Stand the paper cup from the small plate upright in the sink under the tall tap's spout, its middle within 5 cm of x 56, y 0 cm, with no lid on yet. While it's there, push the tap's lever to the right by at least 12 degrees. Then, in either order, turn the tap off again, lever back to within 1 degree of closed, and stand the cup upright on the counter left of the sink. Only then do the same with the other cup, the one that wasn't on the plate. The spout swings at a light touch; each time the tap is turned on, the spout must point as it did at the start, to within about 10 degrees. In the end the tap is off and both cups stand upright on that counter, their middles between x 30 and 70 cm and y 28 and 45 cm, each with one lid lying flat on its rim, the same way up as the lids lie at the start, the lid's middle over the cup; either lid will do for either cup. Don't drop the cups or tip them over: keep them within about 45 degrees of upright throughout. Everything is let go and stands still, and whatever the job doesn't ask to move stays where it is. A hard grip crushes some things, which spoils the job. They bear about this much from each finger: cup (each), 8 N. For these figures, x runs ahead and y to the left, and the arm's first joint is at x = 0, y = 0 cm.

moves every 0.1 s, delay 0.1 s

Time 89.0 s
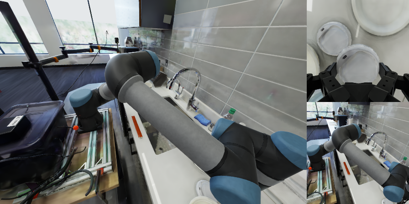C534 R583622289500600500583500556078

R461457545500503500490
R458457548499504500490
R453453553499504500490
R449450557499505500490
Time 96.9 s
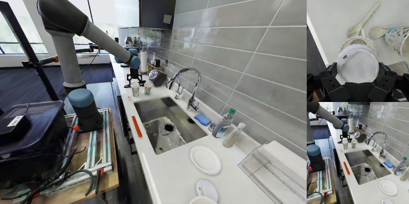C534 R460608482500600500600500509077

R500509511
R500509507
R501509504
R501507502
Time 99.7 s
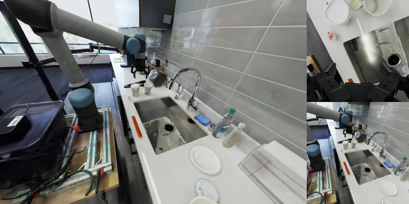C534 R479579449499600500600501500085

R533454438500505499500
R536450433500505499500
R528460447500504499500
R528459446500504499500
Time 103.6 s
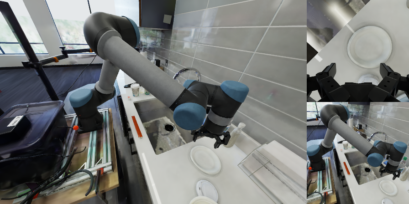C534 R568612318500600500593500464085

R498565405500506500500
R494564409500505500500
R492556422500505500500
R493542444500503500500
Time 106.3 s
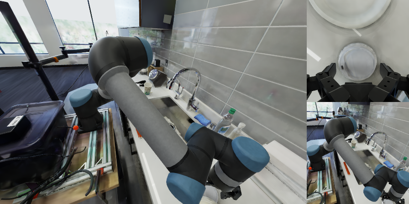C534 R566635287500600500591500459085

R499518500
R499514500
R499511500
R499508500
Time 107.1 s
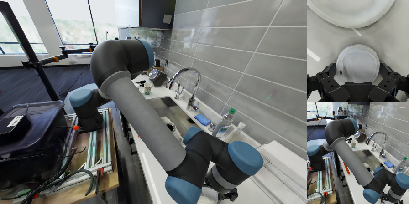C534 R566640287500600500591500459085

R500501499500500500485
R500499499500500500485
R501497500500500500485
R502496502
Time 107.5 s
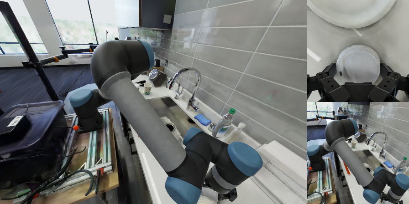C534 R566640287500600500591500459079

R503492506500500500491
R505488509500500500491
R507480514500500500491
R509473517
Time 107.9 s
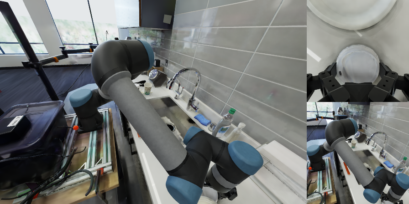C534 R566639289499600500591501458079

R506463517
R503455515
R491448524500499499490
R480442534500498499490
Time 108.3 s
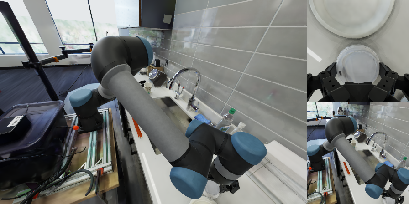C534 R567631293499600500591501459079

R469441546500496499490
R461442556500495500490
R467456546500496500490
R464458550500496500490
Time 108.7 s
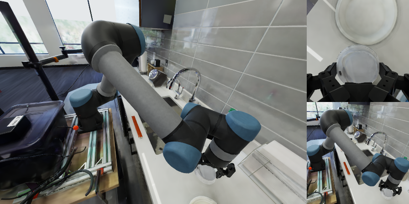C534 R560618303500600500592500461079

R462458552500496500490
R457454558500495500490
R453451563500495500490
R463461550500496500490
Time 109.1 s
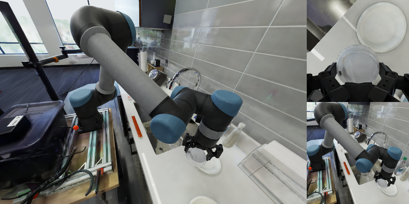C534 R550607317500600500594501465079

R462461551500496500490
R461459553500495500490
R457455558500495500490
R453452563500494500490
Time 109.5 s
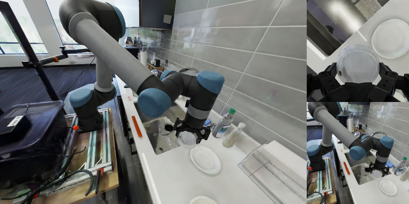C534 R542599328499600500595501468079

R462462550500496500490
R461461551500496500490
R460460553500496500490
R456456558500495500490
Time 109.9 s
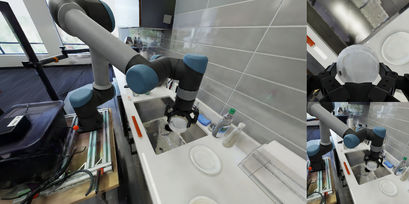C534 R533589340499600500596501471079

R453453563500495500490
R462463550500496500490
R461462551500496499490
R460461553500495499490
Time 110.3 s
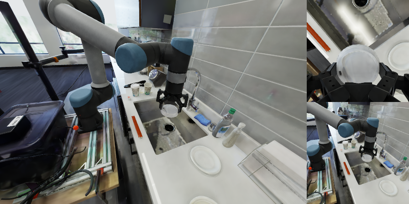C534 R523579354499600500597501475079

R456456558500495500490
R452453563500494500490
R462463550500496500490
R461463550500496500490
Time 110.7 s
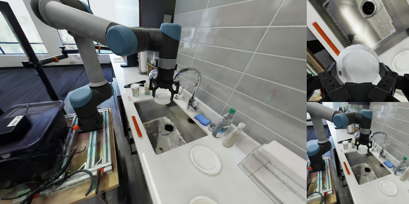C534 R513568367500600500598500479079

R460462551500496500490
R462463549500496500490
R463464547500496500490
R473473535500497500490
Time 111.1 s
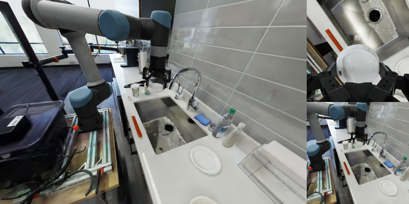C534 R503559380499600500599501483079

R481481523
R489489513
R494493507
R497496504
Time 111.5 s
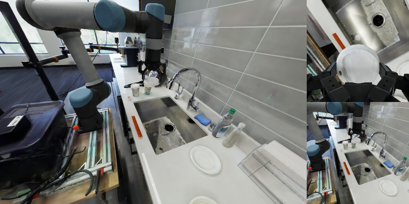C534 R500556384499600500599501484079

R498497502
R499498501
hold
hold
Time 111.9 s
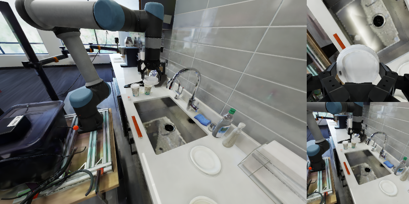C534 R500555384499600500599501484079

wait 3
R503502504
R509507515500499500490
R519516534500497500490
R529527557500495500490
R535538584500493500490
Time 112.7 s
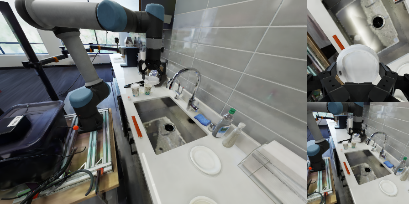C534 R502557389500600500599500485079

R536550611500491500490
R527542593500493500490
R520551612500492500490
R509559629500491500490
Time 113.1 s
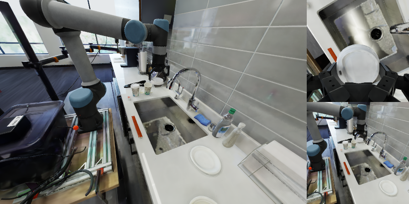C534 R510568412500600500600500492079

R504549606500493500490
R492558624500492500490
R490544592500494500490
R478553609500493500490
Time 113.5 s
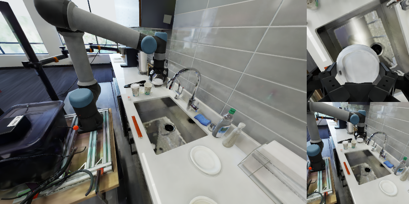C534 R511580440500600500600500498078

R464560620500493500490
R468550598500494500490
R457555603500494500490
R451554597500494500490
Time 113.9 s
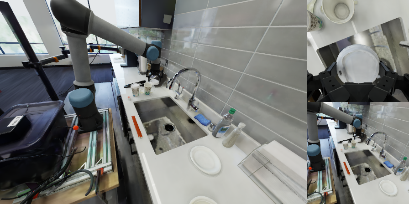C534 R504593465500600500600500504078

R449551589500494500490
R456543572499495500490
R468530548499497500490
R480519528
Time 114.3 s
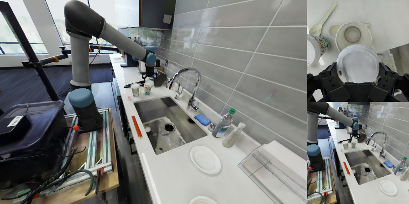C534 R493604485500600500600500508078

R489510514
R495506507
R498503503
R499502501
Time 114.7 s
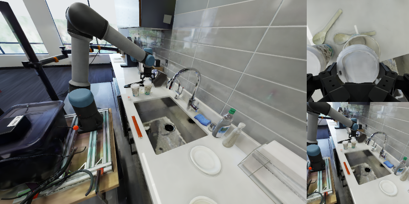C534 R490606489500600500600500509078

hold
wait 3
R502502502
R503503505
R505505508
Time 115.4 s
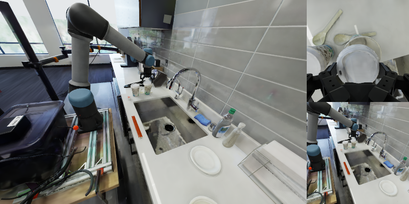C534 R490606489500600499600500509078

R505506510
R505507512
R505507512
R504509510
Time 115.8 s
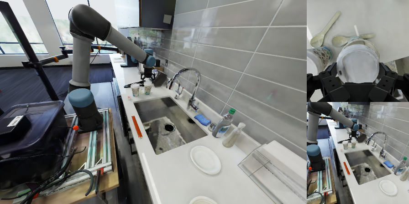C534 R492608491500600499600500509078

R503510507
R501510504
R500510503
R500508502
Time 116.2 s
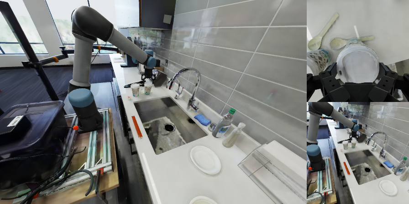C534 R492610493500600499600500509078

R499507501
R499506500
R499504500
R498503500500500501514
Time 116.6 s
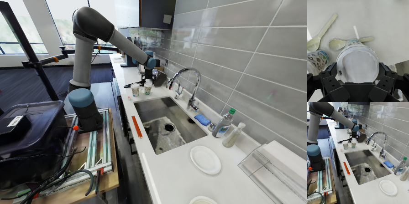C534 R493611493500600500600500509078

R498503499500500501507
R498503499500500501507
R498503499500500501507
R499500499
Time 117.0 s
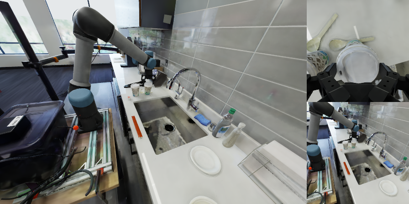C534 R492612493500600500600500509085

R500497500
R500484499
R500472498
R496456489
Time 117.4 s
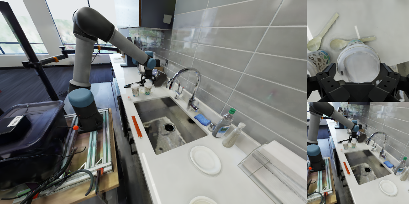C534 R492611493499600499600501509085

R492443480
R485435466
R480430454
R483445461
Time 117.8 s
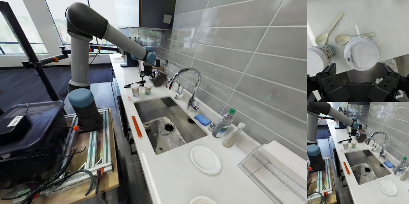C534 R489598487499600499600501509085

R483451462
R484457465
R488468474
R492478481
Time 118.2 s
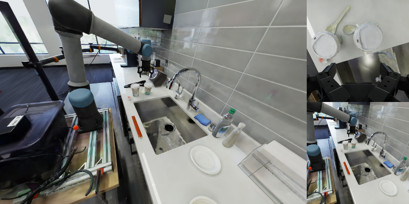C534 R485587478499600499600501509085

R496486489
R498492494
R499495497
R500496499
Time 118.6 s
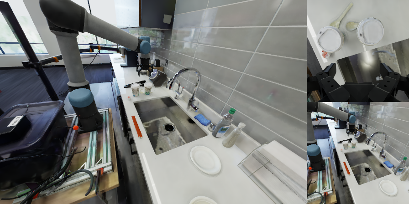C534 R484584476499600499600501509085

R500497499
R500498500
hold
hold
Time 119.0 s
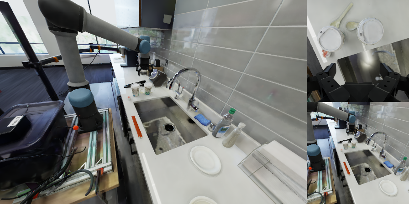C534 R484584475499600500600501509085

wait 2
R502503500504499500500
R504506499508499501500
R507511498514498503500
R509515497518498504500
R509515497518498504500
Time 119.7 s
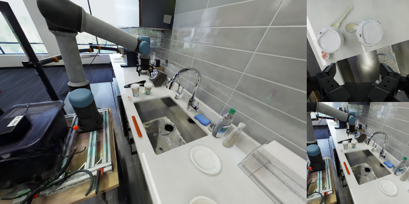C534 R485585475498600507599501510085

R510516497521498505500
R510517497522497505500
R509515498520498504500
R510516498522498504500
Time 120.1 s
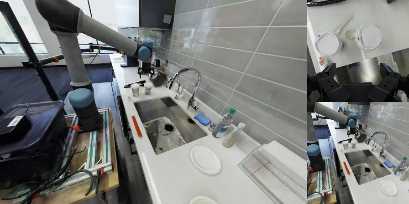C534 R487589475493597524599504512085

R510517499523498505500
R509515499520498504500
R509516500522497505500
R510517500523497505500
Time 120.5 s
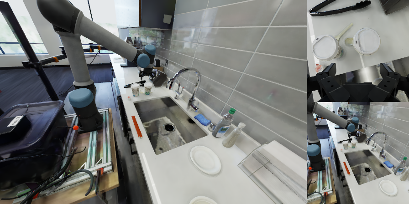C534 R489593474489591540599505515085

R508515500520498504500
R509516501521498505500
R508516502521498505500
R508516502520498505500
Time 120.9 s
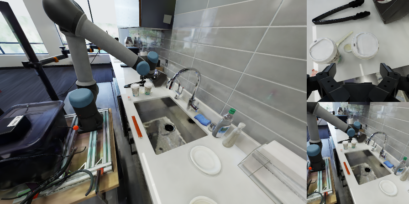C534 R492597474485582556598506518085

R507515503519498504500
R507515503518498504500
R506514504517498504500
R505513503516498504500
